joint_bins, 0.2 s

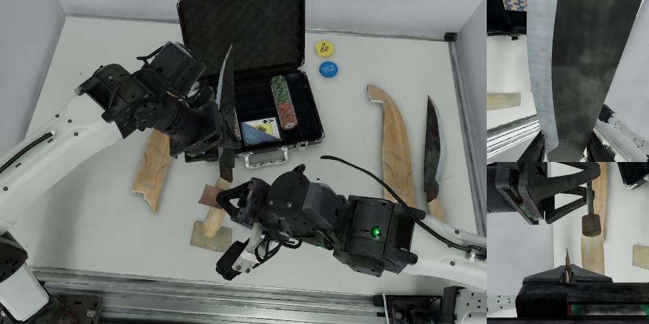R joints 70 89 77 -22 5 -97, 170 34 275, 37 75 -55, -7 -56 -83, 4. L joints -42 109 106 -61 29 -59, 279 41 233, -4 -61 -79, 18 -79 59, 42. Camera -5 7 851, 38 0 -92, 1 -100 0

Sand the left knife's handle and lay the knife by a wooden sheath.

134 137 167 68 142 202 0 130 128 113 160 157 129 73
